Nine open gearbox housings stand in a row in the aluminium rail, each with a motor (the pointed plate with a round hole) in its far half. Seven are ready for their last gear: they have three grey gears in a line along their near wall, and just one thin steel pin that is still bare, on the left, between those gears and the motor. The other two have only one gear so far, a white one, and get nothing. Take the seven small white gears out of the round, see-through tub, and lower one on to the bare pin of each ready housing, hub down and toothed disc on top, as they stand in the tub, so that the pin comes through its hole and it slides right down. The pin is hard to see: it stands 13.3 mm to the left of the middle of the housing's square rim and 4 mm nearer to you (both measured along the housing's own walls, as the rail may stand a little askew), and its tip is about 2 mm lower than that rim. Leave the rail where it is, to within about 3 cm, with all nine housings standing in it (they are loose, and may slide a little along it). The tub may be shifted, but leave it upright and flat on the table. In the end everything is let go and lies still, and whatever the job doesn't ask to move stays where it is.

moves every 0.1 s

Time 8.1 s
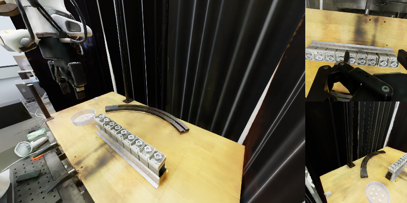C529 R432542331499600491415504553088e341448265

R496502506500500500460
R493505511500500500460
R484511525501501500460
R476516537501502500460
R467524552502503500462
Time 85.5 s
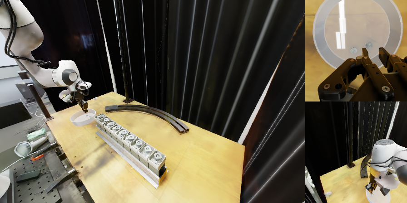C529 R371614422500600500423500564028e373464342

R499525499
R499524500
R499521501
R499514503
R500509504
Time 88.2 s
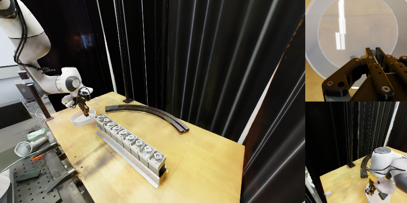C529 R371623422500600500423500564014e374469347

R500500500500500500486
R500500500500500500486
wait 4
R500494500
R500488500
R500472499
R499456498
R501434493
R504417486
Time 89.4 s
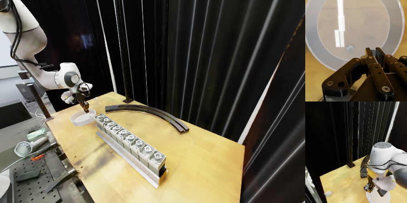C529 R371614425501600502423499564014e373465342

R517413471497500501490
R529416457497499501490
R543435442497498501490
R552453432497498502490
R556473426497498502490
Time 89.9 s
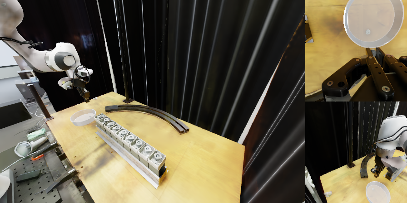C529 R386590416502600502424501565014e371452324

R558486425497498503490
R557492426498497503490
R556494429499497503490
R556494433500498502490
R555493436
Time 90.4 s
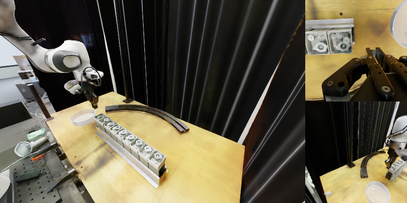C529 R411589392502600498424502565014e373447312

R555493438502498502490
R555493439502497502490
R555493440502497502490
R555494441502498502490
R554494443502498502490
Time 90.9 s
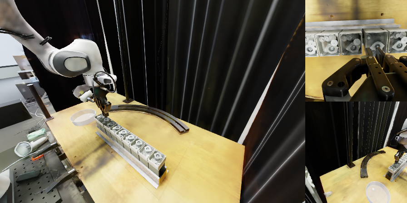C529 R435589370501600497424503565014e376446305

R554495444503498502490
R554495445503498501490
R556495447503497501490
R558496449503497501490
R560497451502498502490
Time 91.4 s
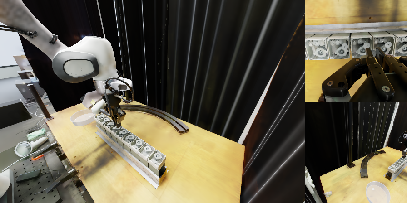C529 R458587348502600499424503565014e380446301

R555502456502498502490
R550506461501498503490
R538513471501497504490
R530518478501497504490
R518520488501497504490
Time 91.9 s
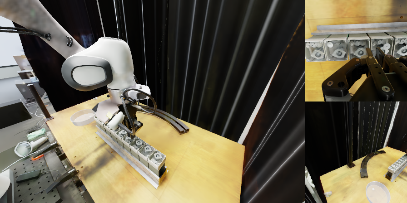C529 R474589334503600498424503565014e387449302

R510520494502498503490
R505516500502498502490
R502512502503498502490
R501508502503498501490
R501505503503498501490
